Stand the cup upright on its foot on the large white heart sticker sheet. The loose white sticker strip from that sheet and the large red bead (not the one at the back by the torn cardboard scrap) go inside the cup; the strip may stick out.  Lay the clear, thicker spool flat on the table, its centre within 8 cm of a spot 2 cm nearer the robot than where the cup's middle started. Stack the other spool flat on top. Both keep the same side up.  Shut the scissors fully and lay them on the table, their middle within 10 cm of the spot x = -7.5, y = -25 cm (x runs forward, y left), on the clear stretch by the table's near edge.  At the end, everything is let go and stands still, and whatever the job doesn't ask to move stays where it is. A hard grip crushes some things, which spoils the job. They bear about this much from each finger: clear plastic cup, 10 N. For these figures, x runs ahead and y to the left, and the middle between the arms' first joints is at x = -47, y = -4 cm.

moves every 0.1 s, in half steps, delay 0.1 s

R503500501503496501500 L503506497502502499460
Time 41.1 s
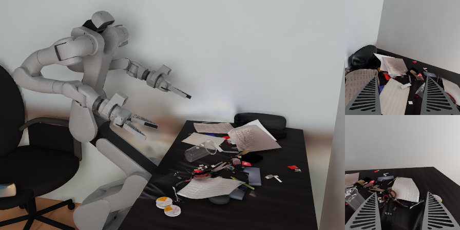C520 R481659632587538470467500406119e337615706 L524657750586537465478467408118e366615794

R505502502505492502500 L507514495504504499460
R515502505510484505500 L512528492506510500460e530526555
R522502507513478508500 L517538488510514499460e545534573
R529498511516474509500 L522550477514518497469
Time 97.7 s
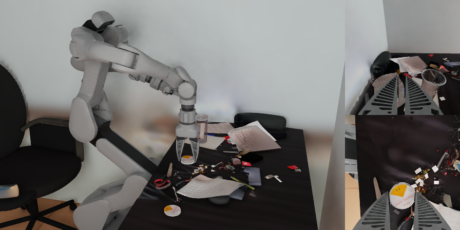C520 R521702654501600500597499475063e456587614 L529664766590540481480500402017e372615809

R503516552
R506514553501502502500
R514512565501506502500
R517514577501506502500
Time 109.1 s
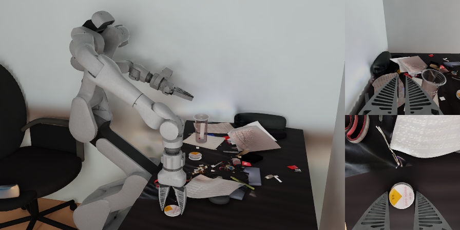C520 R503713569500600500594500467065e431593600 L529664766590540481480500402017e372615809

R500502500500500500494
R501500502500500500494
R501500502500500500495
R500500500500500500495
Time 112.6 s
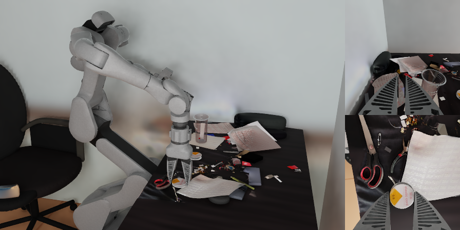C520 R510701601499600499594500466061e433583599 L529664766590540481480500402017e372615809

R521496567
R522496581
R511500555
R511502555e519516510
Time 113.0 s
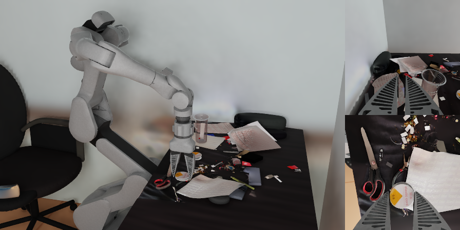C520 R514700612500600499594500466061e437582601 L529664766590540481480500402017e372615809

R516502569e524518515
R508508578
R505506556
R509504556
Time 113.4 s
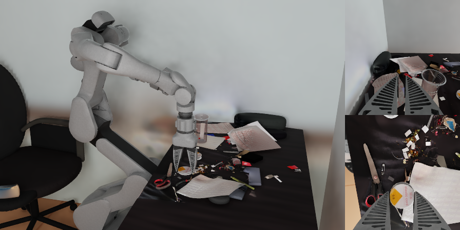C520 R516700624500600499594499466061e442584604 L529664766590540481480500402017e372615809

R514504569
R516506581
R507506555
R507508557
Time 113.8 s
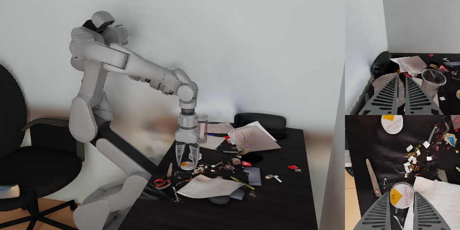C520 R519700635500600499594499466061e449585608 L529664766590540481480500402017e372615809

R514506569
R515508579e536530536
R508508552e523526524
R501514551
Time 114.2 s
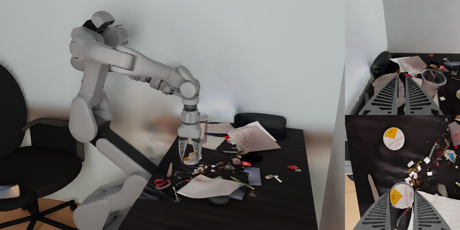C520 R522700647501600500594499467061e455588613 L529664766590540481480500402017e372615809

R511508566
R513508580
R507508557
R507508557
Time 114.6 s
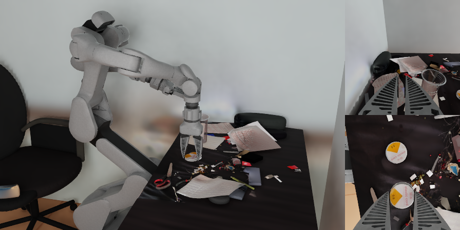C520 R525701659501600499594499467061e460592620 L529664766590540481480500402017e372615809

R513506567
R513508580
R507508557
R505512551
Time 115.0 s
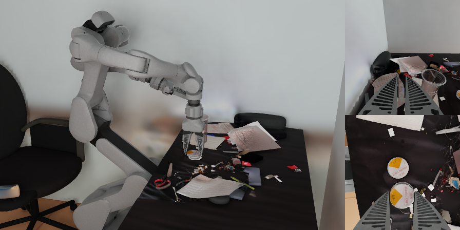C520 R527702670501600499594499467061e466594628 L529664766590540481480500402017e372615809

R508514552
R507514555
R503512545
R503514537
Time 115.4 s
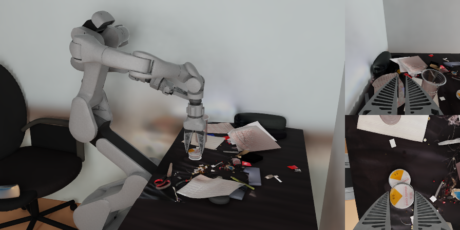C520 R529704678501600499594499467061e469597634 L529664766590540481480500402017e372615809

R502516531e511498524
R500514525e509496520
R507506521
R507506519
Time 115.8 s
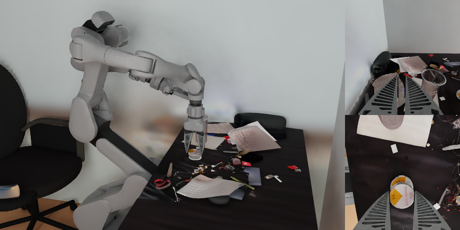C520 R530707683500600499594500466061e471598639 L529664766590540481480500402017e372615809

R502508518
R499512515
R498514513
R500514513e505496507
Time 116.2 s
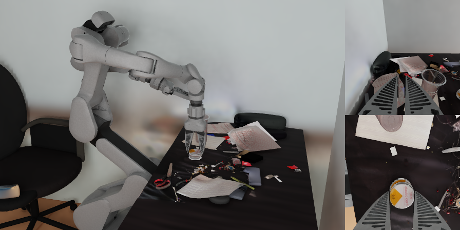C520 R530708684500600499594500466061e471598640 L529664766590540481480500402017e372615809

R500510511e504492505
R505500509
R505500507
R502500506
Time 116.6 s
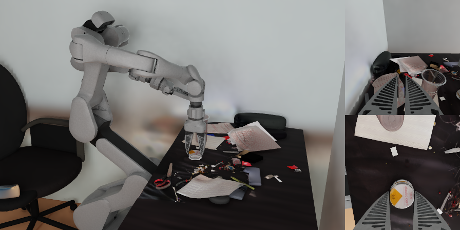C520 R530709685500600499594500466061e472598641 L529664766590540481480500402017e372615809

R500500506
R499500504
hold
hold
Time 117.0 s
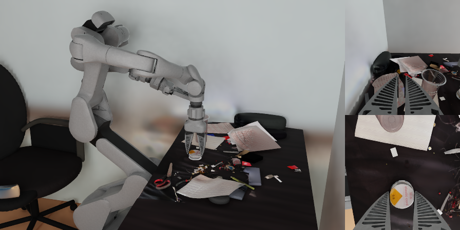C520 R530709685500600500594500466061e472598641 L529664766590540481480500402017e372615809

R501500502500500500517
R501500502500500500517
R500500500500500500511
hold
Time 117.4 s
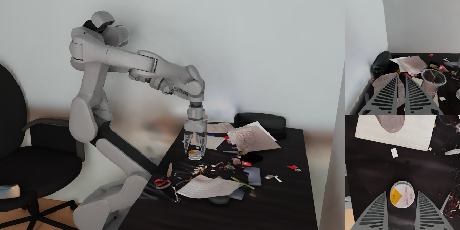C520 R530709686500600500594500467075e472597641 L529664766590540481480500402017e372615809

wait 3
R500492500
R500484500
R497466492
R495454485
